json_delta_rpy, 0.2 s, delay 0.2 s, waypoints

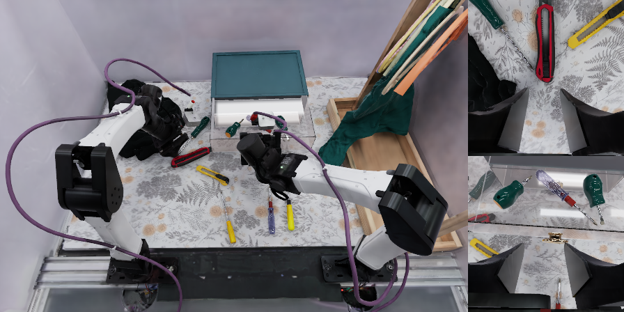R 327 -33 143, 88 6 -47, 7 -100 -1, 63. L 363 240 101, 19 -38 -91, -91 -42 -1, 45. Camera -129 20 853, 52 2 -85, 0 -100 -3

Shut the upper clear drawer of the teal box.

{"right": {"position": {"x": 56.2, "y": -5.4, "z": -3.8}, "rotation": {"roll": -0.1, "pitch": -0.2, "yaw": -0.6}, "grip": 0.75}, "left": {"position": {"x": 0.9, "y": -0.8, "z": 0.3}, "rotation": {"roll": -0.4, "pitch": 0.3, "yaw": -0.1}, "grip": 0.54}}
